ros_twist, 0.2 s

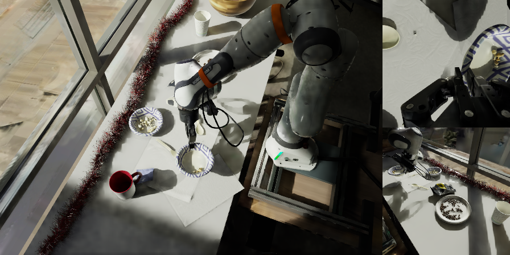R 356 174 82, -24 45 -86, -46 73 51, 14. Camera 163 713 1179, 17 -48 -86, -94 -35 1

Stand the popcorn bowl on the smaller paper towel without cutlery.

twist: {linear: {x: -0.110, y: 0.081, z: -0.023}, angular: {x: 0.00, y: 0.00, z: 0.02}}
gripper: {position: 0.013}
